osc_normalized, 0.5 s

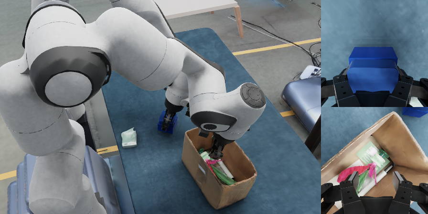R 459 -197 158, -4 27 -96, 53 82 21, 55. L 377 36 48, -18 12 -98, -61 -79 1, 62. Camera 111 -695 965, 21 65 -73, 95 -31 0

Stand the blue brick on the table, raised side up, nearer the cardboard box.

[0.000, 0.000, 0.000, 0.000, 0.000, 0.000, -0.28, 0.002, 0.000, -0.074, -0.001, 0.004, 0.002, 0.50]
